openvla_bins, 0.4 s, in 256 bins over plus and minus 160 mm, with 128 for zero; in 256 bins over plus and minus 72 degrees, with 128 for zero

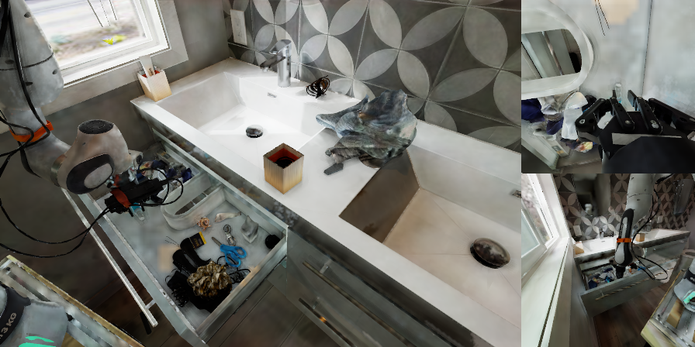R -408 121 840, -8 68 73, -78 42 -47, 34. Camera 448, -6 -70 -71

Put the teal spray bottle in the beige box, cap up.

128 137 136 128 128 128 96
